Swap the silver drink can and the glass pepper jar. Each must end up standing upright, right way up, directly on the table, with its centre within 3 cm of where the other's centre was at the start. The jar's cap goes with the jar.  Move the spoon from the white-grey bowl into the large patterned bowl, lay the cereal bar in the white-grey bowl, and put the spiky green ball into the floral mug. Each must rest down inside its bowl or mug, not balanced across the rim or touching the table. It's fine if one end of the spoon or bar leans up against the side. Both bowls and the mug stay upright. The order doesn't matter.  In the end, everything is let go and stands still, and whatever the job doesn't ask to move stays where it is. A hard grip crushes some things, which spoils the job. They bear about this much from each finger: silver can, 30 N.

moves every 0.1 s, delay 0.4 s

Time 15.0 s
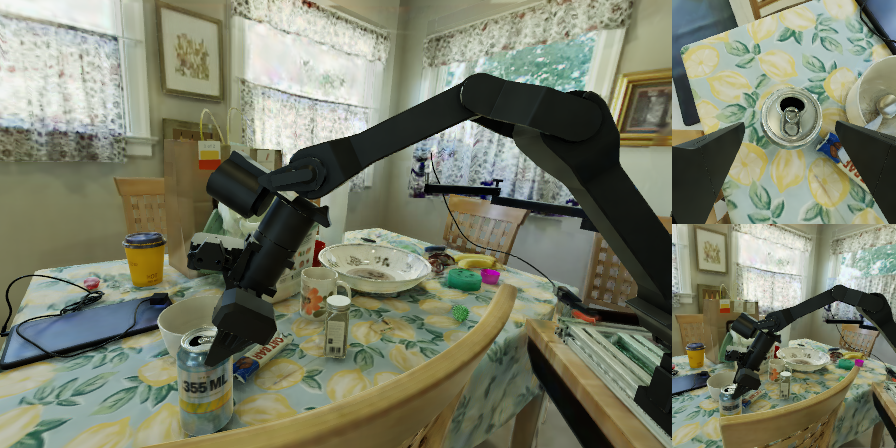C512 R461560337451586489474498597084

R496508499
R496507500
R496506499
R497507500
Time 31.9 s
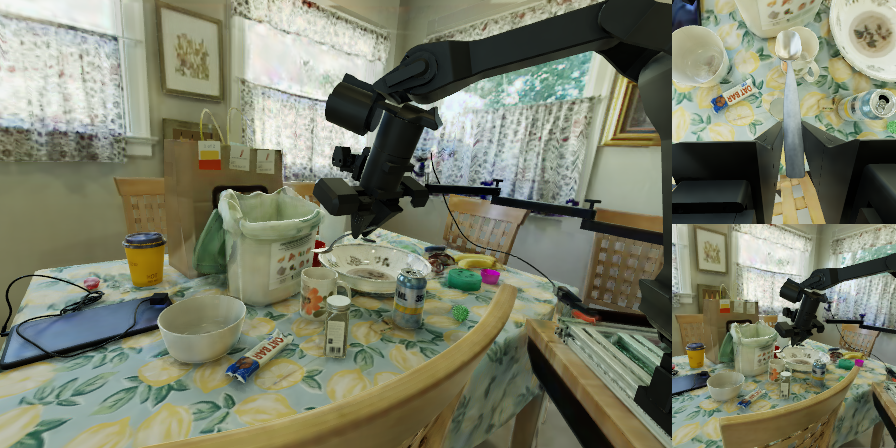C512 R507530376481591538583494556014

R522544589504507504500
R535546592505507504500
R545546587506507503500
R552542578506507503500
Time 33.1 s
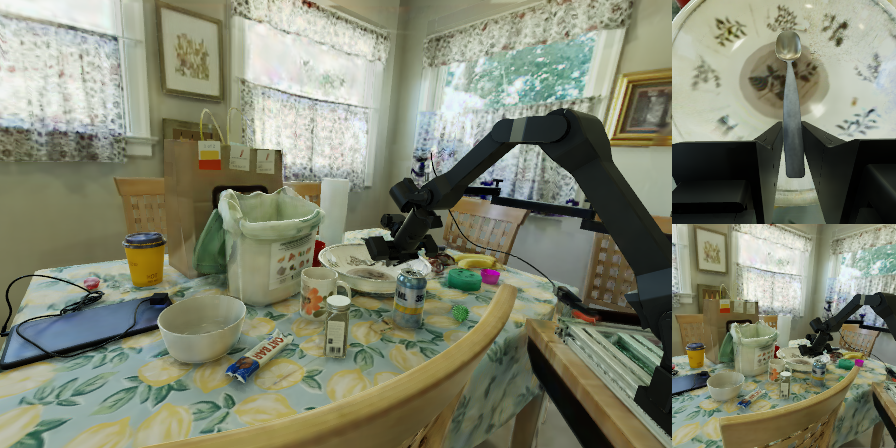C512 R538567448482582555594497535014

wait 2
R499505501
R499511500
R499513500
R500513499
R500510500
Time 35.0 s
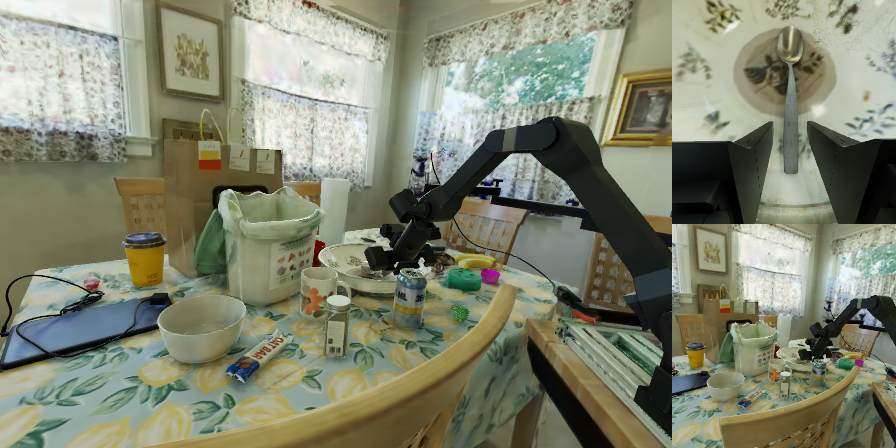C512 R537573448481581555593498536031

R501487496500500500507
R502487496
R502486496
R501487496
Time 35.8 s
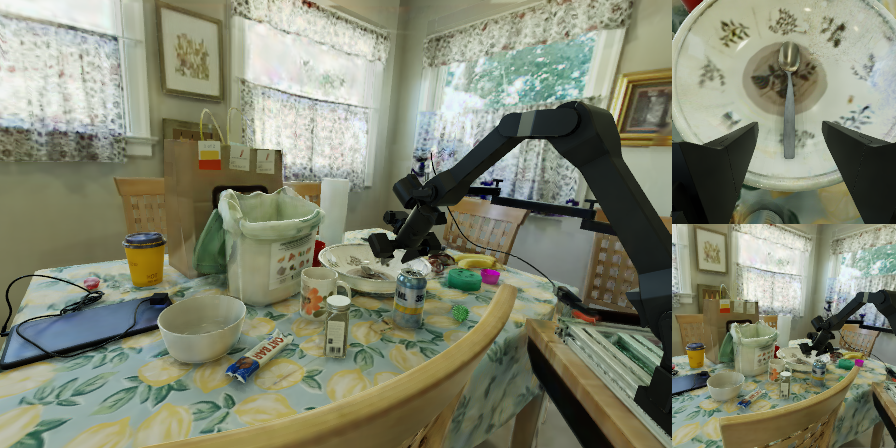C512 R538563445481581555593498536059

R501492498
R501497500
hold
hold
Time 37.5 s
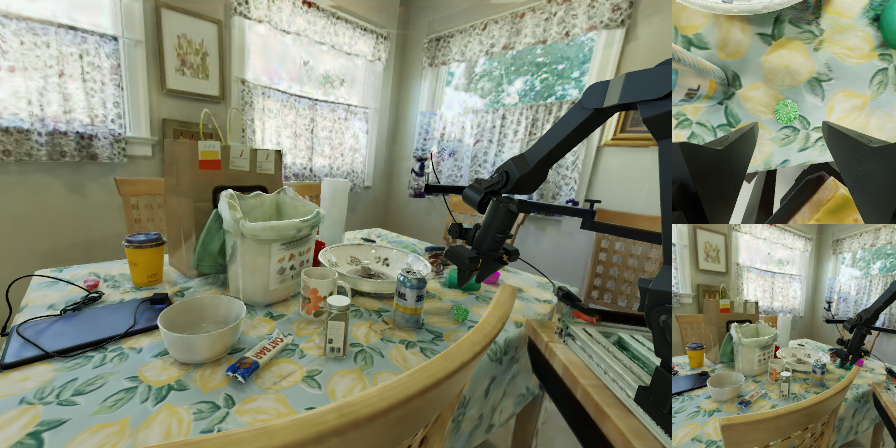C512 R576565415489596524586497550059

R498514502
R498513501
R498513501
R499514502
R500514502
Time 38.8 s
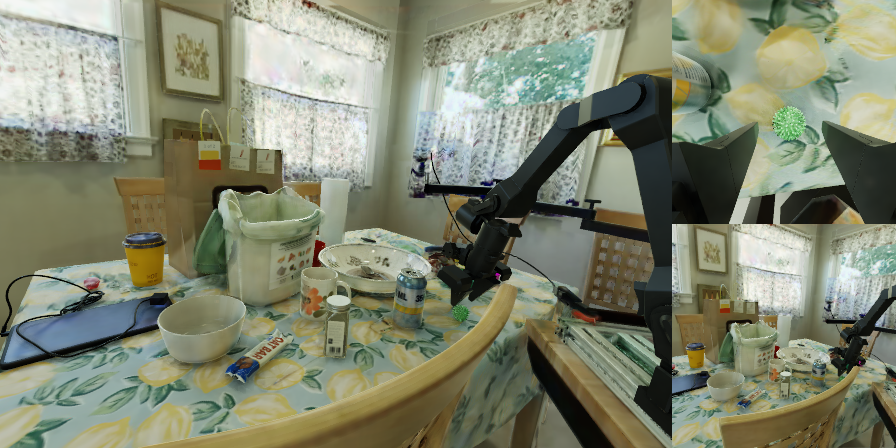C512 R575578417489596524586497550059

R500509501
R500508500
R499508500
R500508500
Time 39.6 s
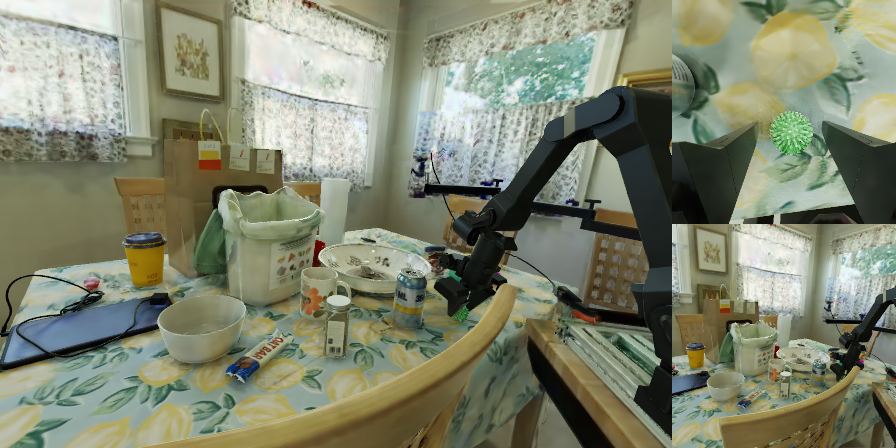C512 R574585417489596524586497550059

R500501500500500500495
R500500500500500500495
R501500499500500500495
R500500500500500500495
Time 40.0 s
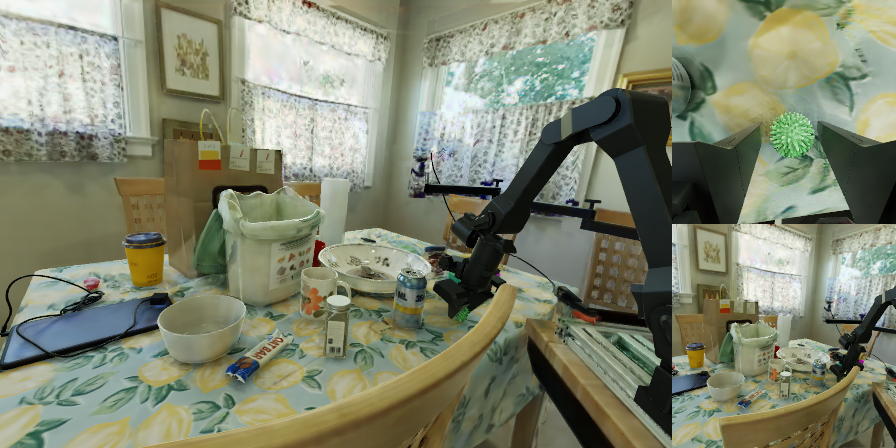C512 R574585417489596524587498550053

R500500500500500500495
R500500500500500500495
R500500500500500500495
R500500500500500500495
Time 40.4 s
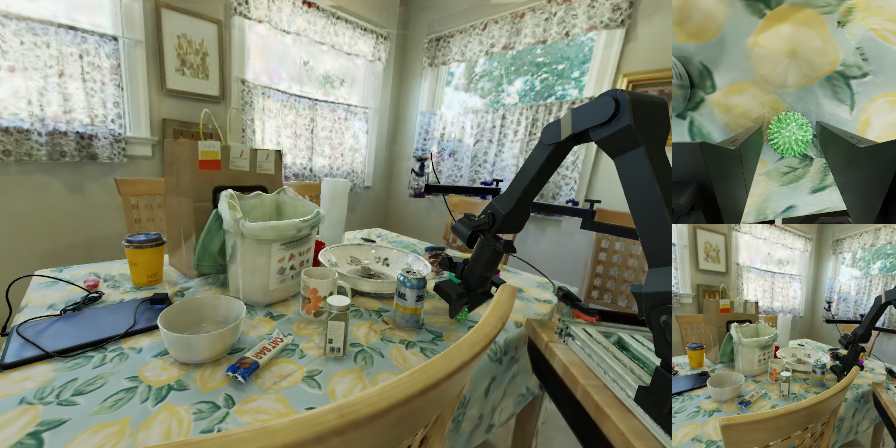C512 R574585417489596524587498550036

R500500500500500500495
R500500500500500500495
R500500500500500500495
R500500500500500500495
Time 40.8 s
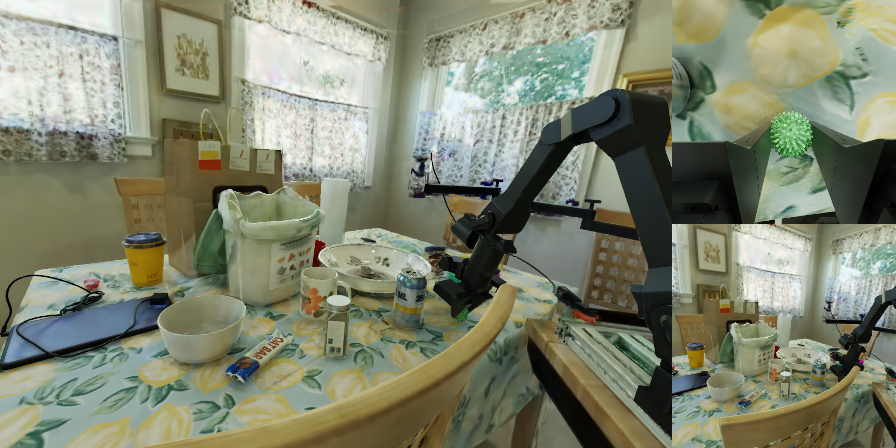C512 R574585417489596524587498550034

R500500500500500500495
R500494500500500500508
R501488500
R500485500
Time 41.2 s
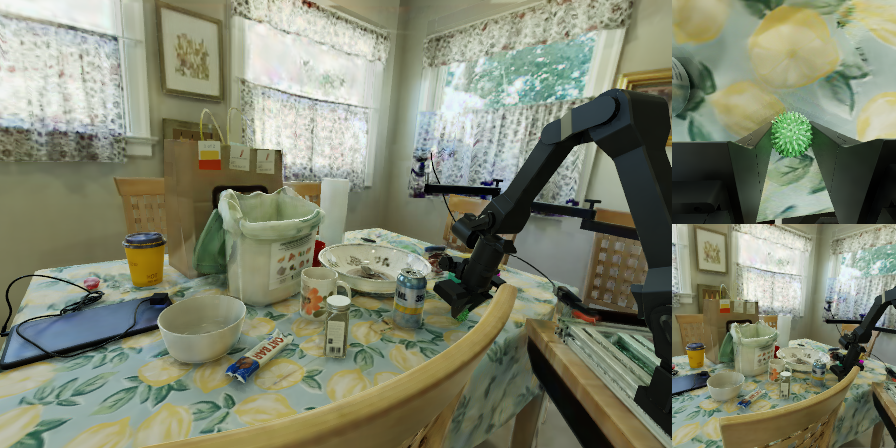C512 R574585417489596524587498550030

R500485500
R499491500
R500497500
hold
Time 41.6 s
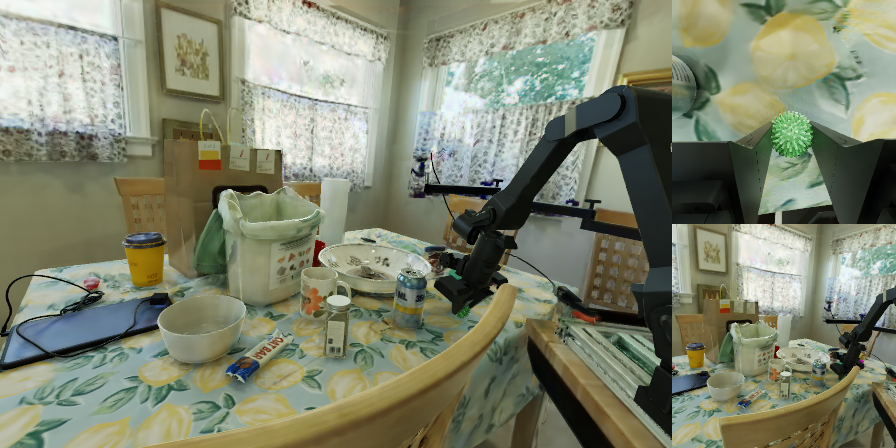C512 R574582417489596524587498549030

hold
R498485506503499499500
R492450516509498498500
R488421520514496498500
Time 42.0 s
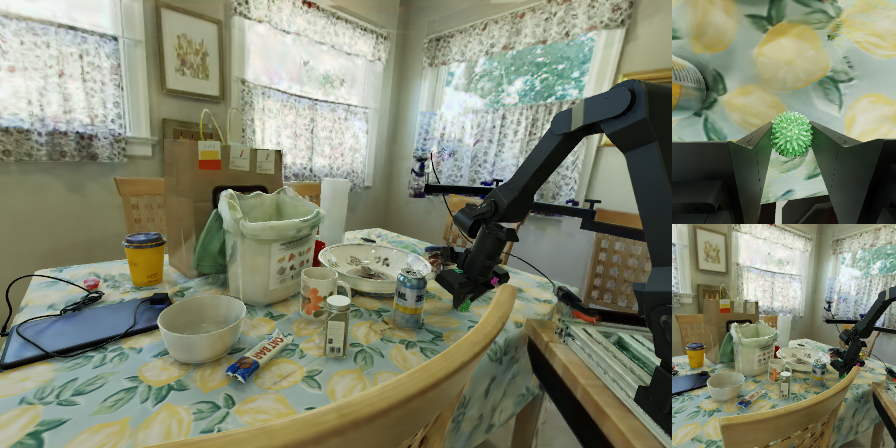C512 R574580417489596524587498549030

R491430513512497498500
R497467504505499499500
R499493500
hold
hold
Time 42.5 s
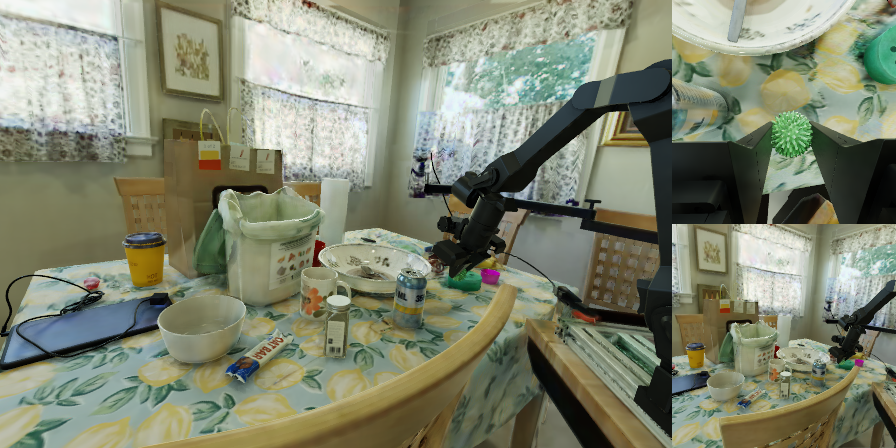C512 R570556424489592538585489552030

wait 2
R490500503501498501500
R464498512503495502500
R427497517505491505500
R393497515507487509500
R373498504507485511500
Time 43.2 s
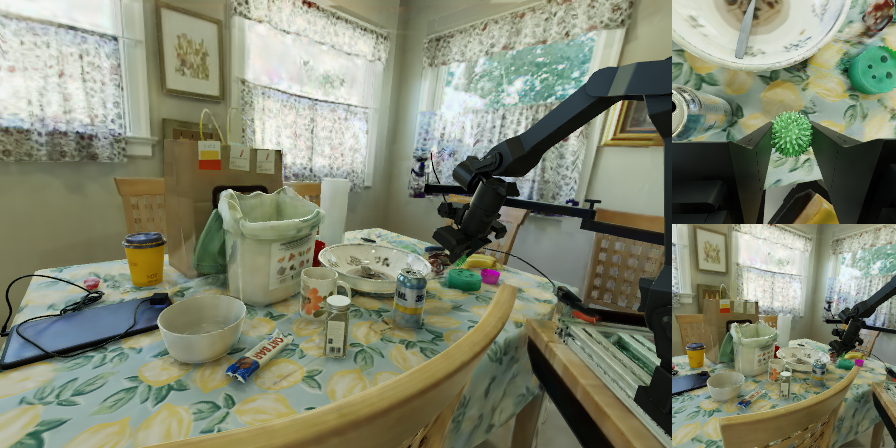C512 R570554424490592538584487552030

R366500487506485512500
R375502472504486511500
R399503467502488510500
R438502476501493506500
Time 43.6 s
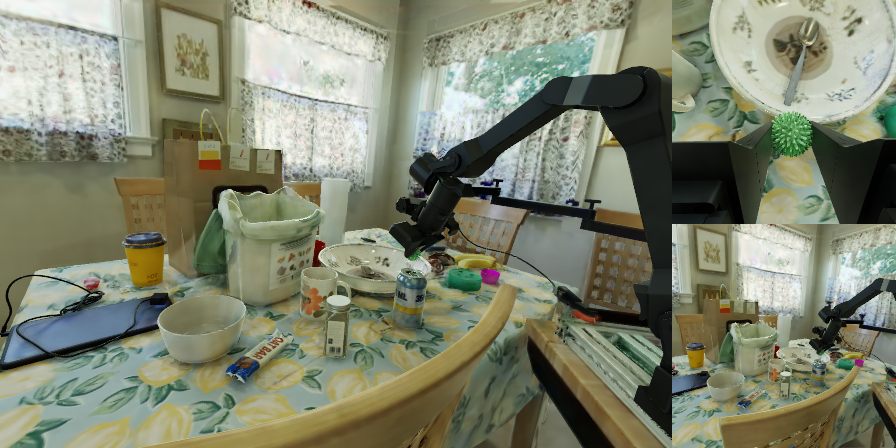C512 R531554428474587543576491565030

R476501490500497503500
R496500499
hold
hold
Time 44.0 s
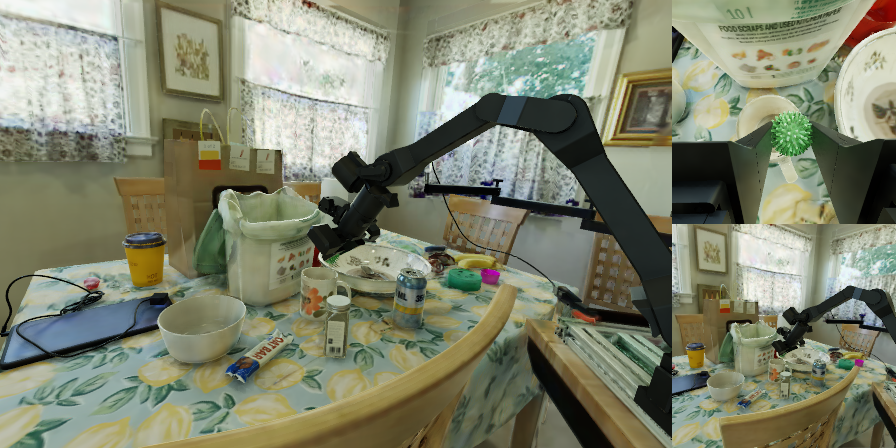C512 R490555416456581540565497576030

hold
hold
hold
hold
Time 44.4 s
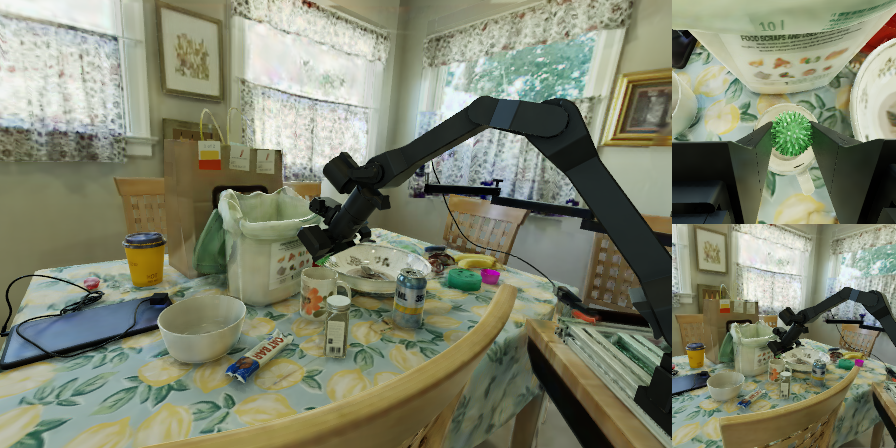C512 R490555416456580540565498576030

R499506500
R497510501
R496513502
R497514501
R497513502
R498513502
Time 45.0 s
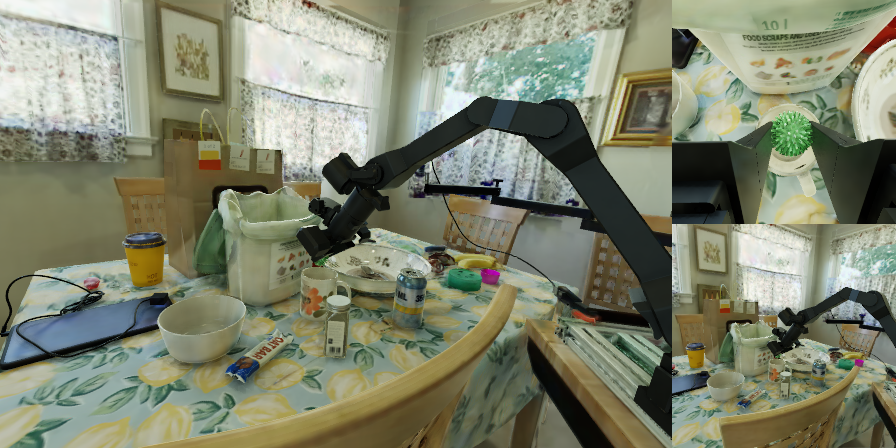C512 R489557416456580540565498576030

R498513502
R498513502
R498511502
R498508502
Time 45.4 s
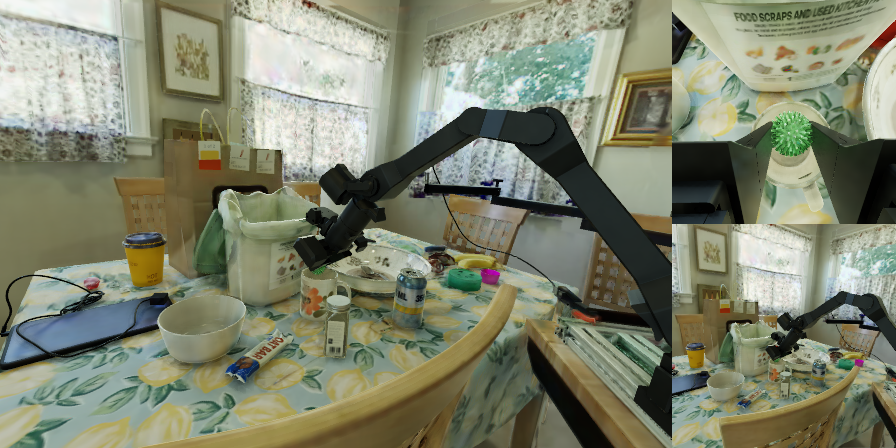C512 R488562417456580540565498576030

R499504501501501500514
R500500500501501500513
R500501500500500500507
hold
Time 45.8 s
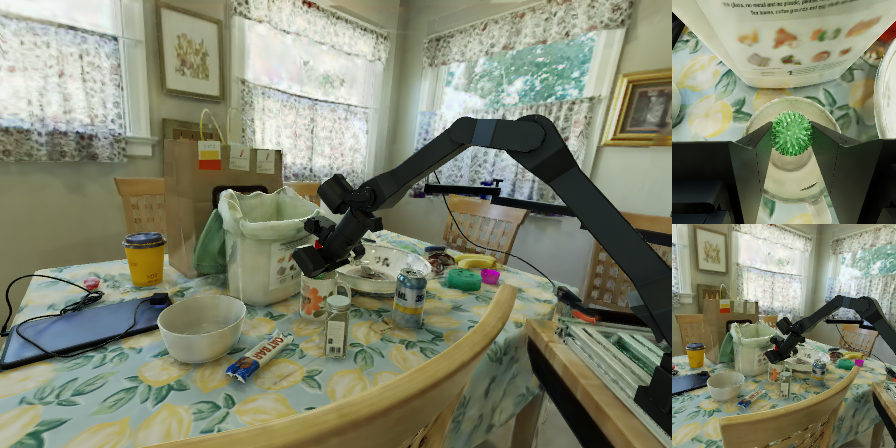C512 R487567417456581539565498576030

hold
hold
R504496498
R505490495
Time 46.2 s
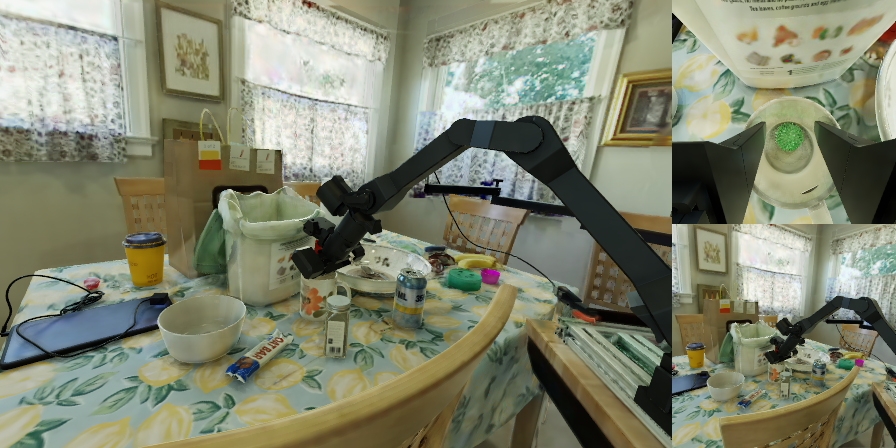C512 R487567417456580540565498576044

R507489494
R507488494
R507489494500500500515
R506489494500500500515
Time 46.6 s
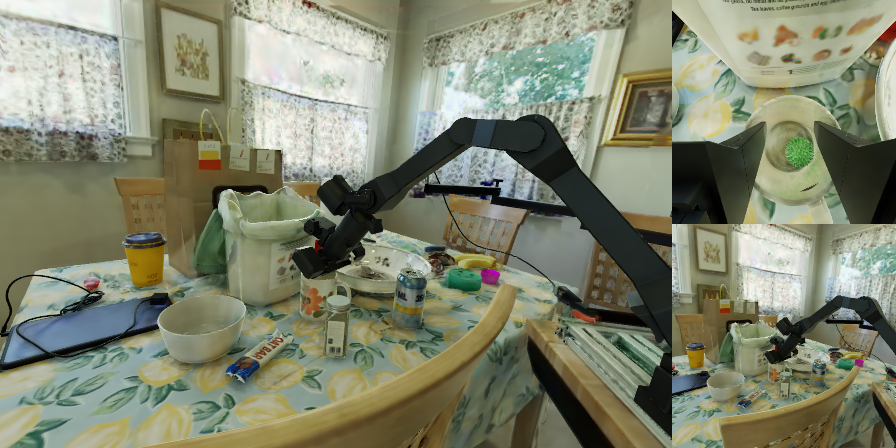C512 R488565416456580540565498576044

R506489494500500500520
R507488495500500500510
R504493497500500500507
R502497499
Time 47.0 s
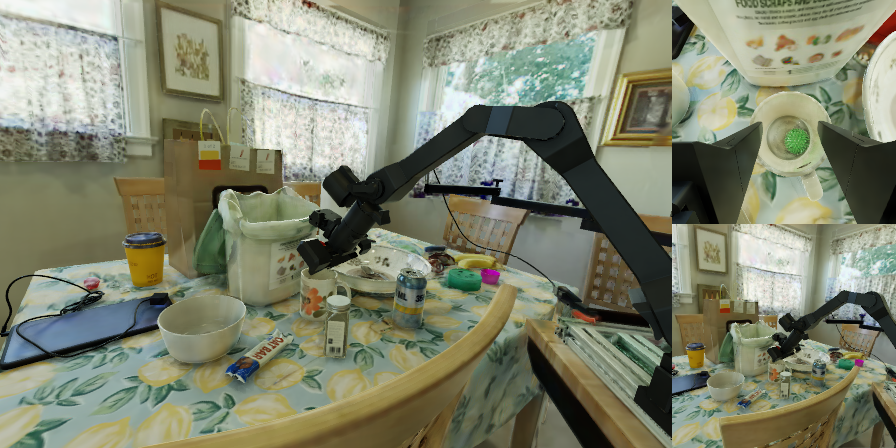C512 R491560414456580540565498576062

hold
hold
hold
hold
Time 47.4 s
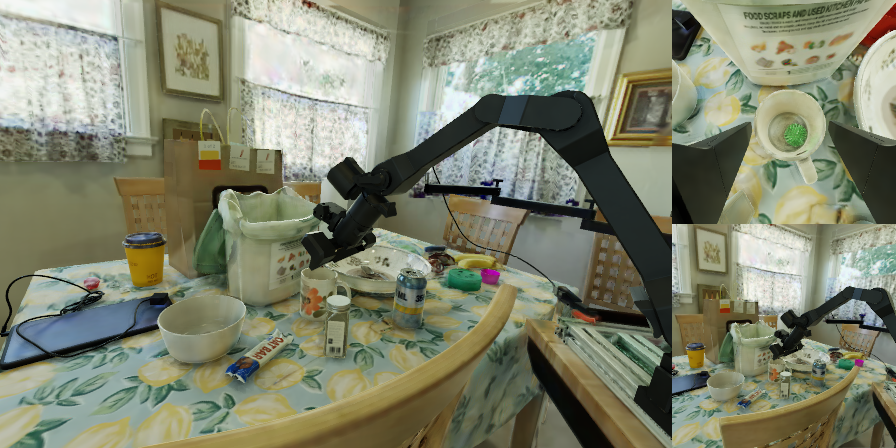C512 R492557413456580540565498576071

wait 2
R501499495500497499500
R507499484499491496500
R514498468498482494500
R519497456498475493500
R524497448498471494500
R526497445498470495500
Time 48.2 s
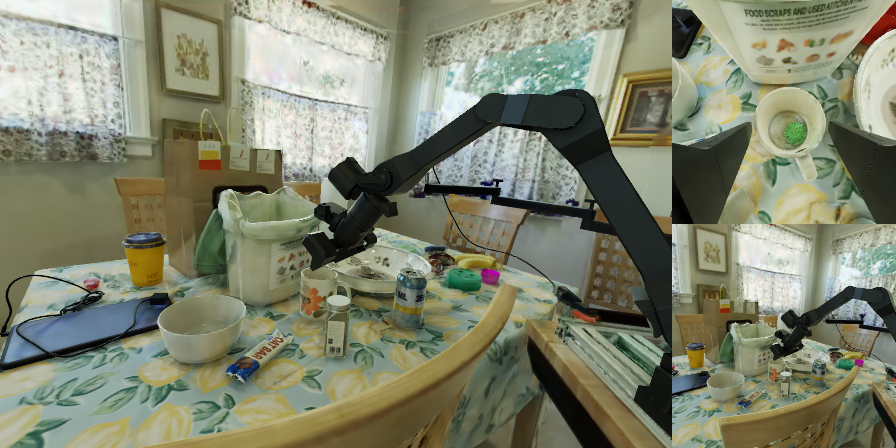C512 R494557411456581538561497579071

R526498449498472497500
R522499459499478498500
R514500473499486499500
R506499489499494500500
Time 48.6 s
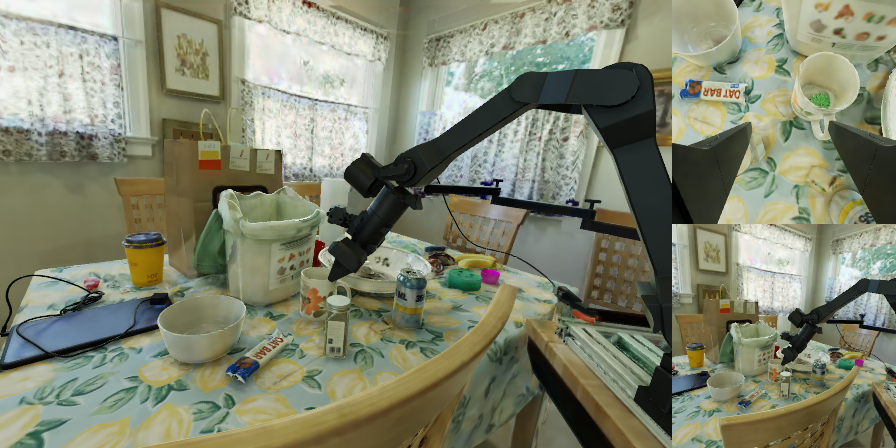C512 R503555390451586517527496596071

R501500497
hold
hold
hold
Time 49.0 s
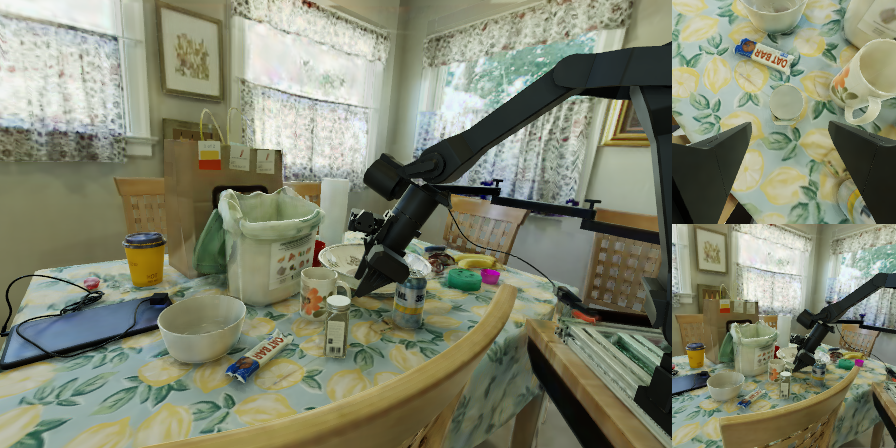C512 R509554378450586505505498600071

hold
R497505500
R496510501
R494513501
R494513500
R494512501
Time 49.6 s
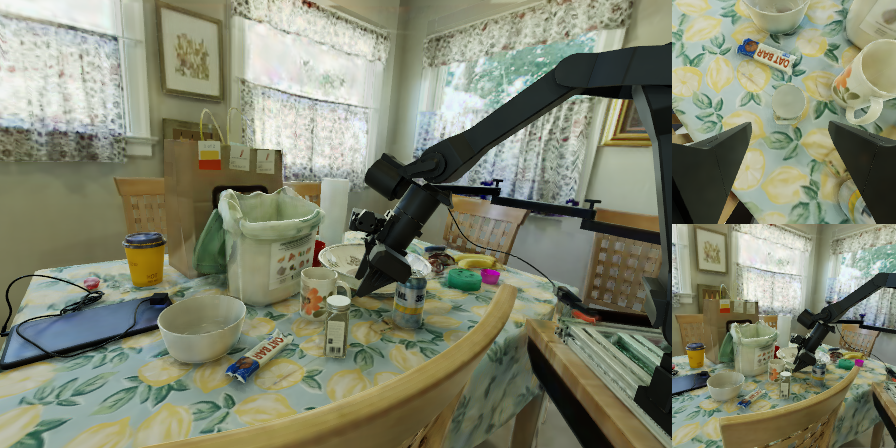C512 R509555378450586505505498600071

R494512501
R494513501
R494513501
R494512501
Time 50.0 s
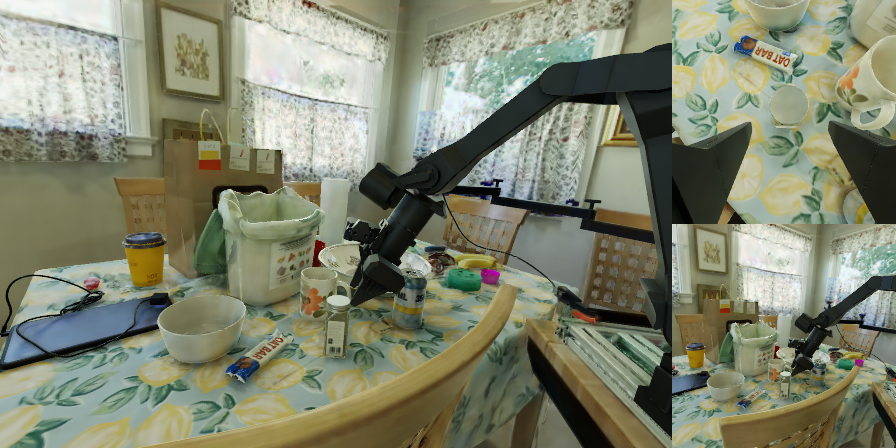C512 R507560378450586504505498600071

R494512500
R493512500
R494512501
R496507501
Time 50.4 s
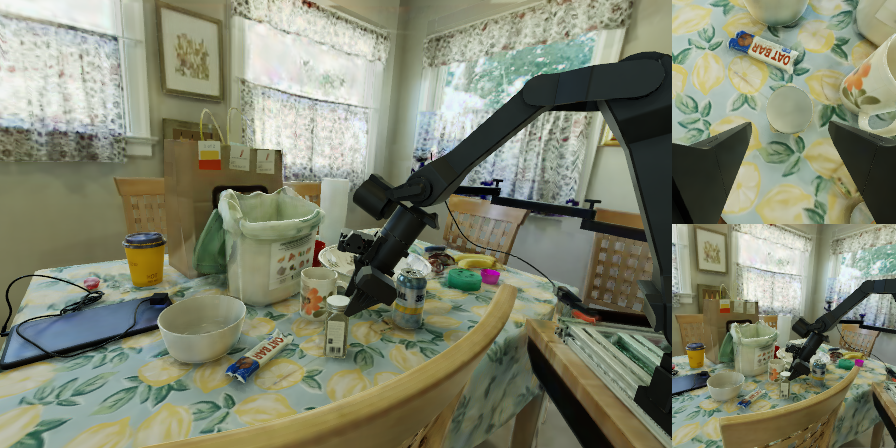C512 R504565378450586504505498600071

R497507501
R496508501
R495508500
R497504501501501500495
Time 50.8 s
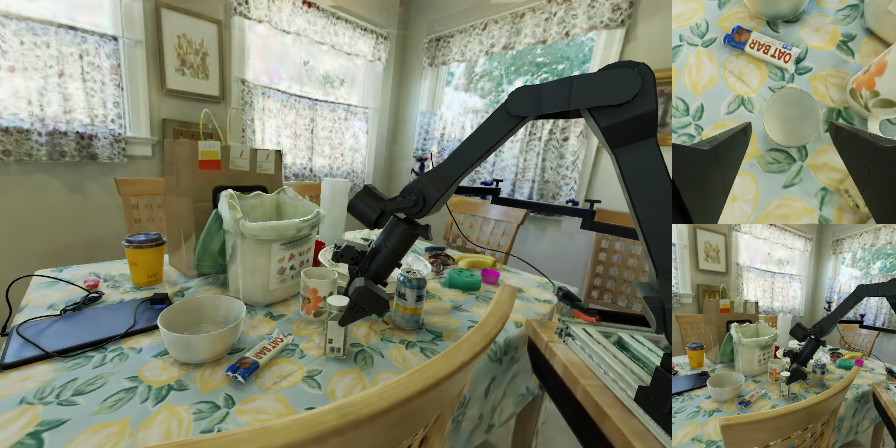C512 R503569378450586504505498600071

R499501501501500500495
R500500500500500500491
R500500500500500500491
R500500500500500500491
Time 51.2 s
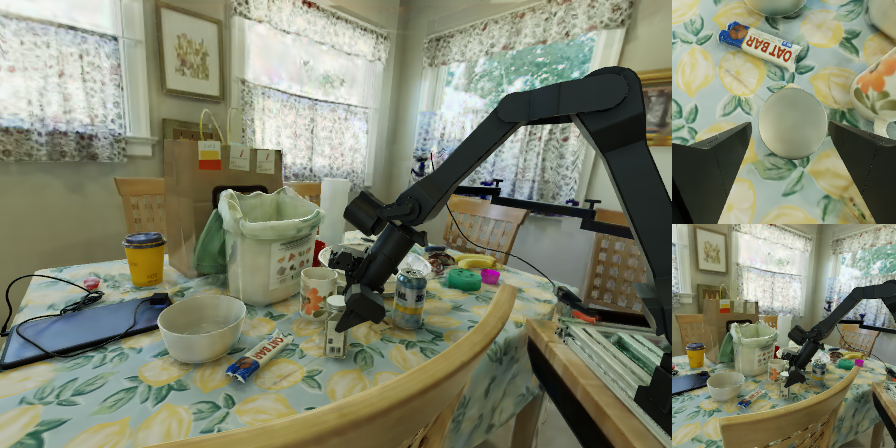C512 R501572378450586505505498600069

R500500500500500500491
R499499501500500501491
R500500500500500500491
R500500500500500500491
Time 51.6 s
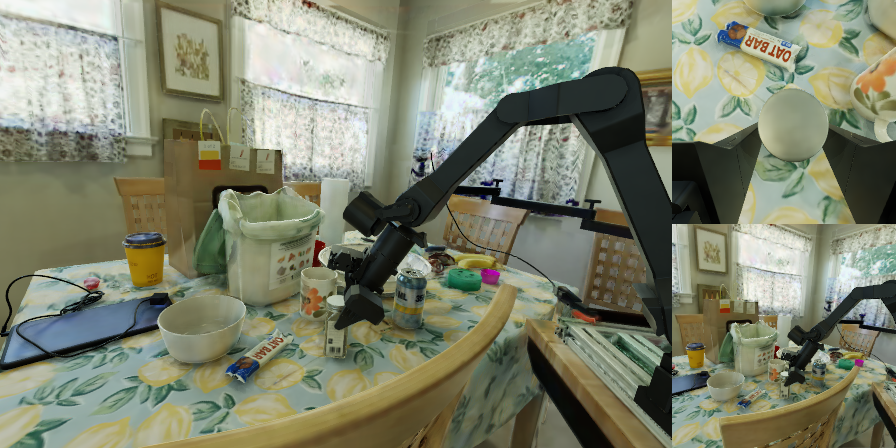C512 R501572378450586505506497600054

R499499500500500500495
R500500500500500500491
R500500501500500500495
R500500500500500500495
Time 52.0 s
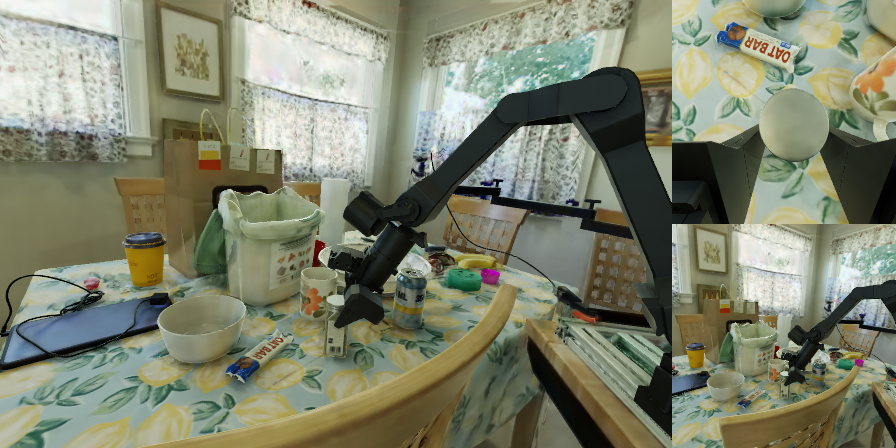C512 R501572378450586505506497600040

R500494500500500500495
R500489499500500500506
R500485500
R500484501
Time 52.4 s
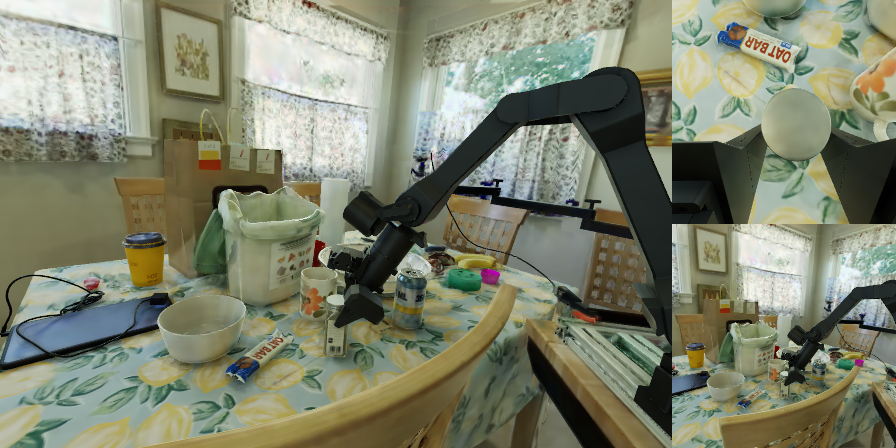C512 R501572378450586505506498600039

R499484500
R499484500
R500490500
R500496501
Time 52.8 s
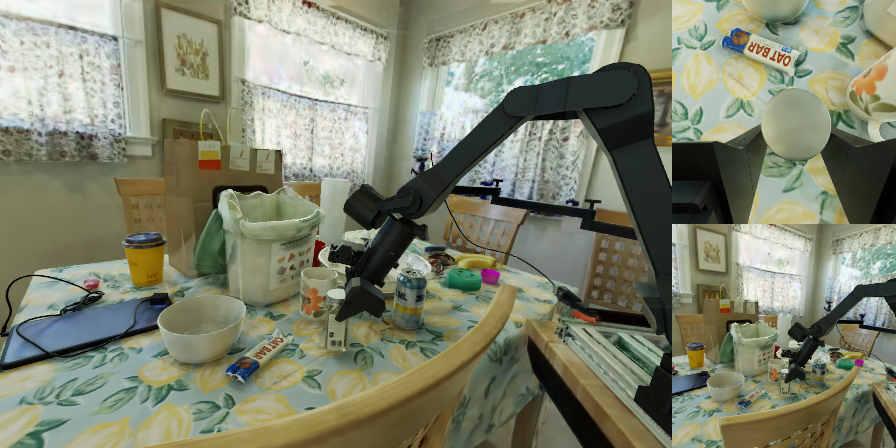C512 R501567378450587505506498600039

hold
hold
R494498498
R479497491
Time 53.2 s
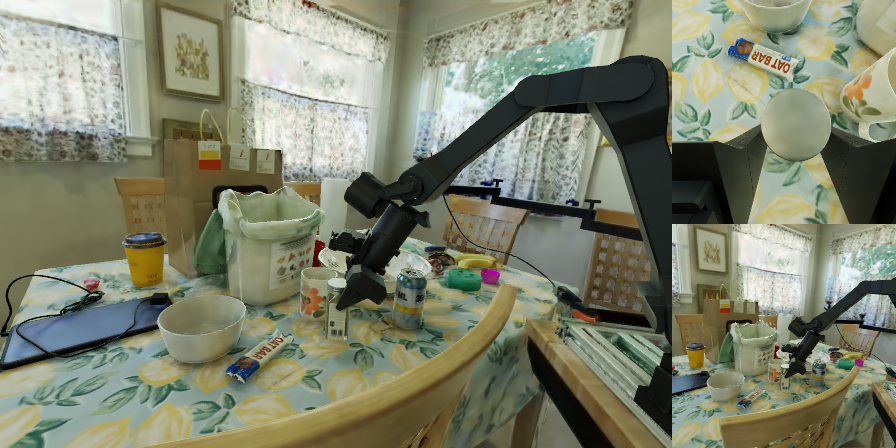C512 R501563378450586505506498600039

R459496479
R443495466499500499500
R435494452
R434494442
R440495436500500501500
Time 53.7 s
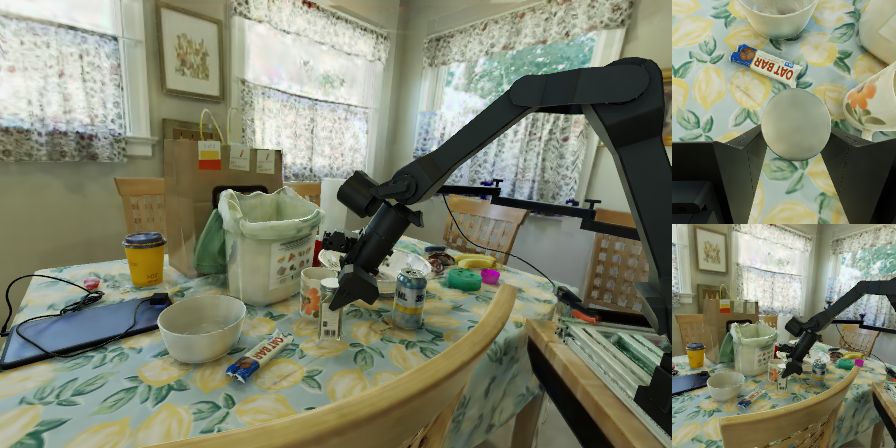C512 R493563374450586505505497600039

R450495437500500502500
R463497447
R478498466499501501500
R492499487
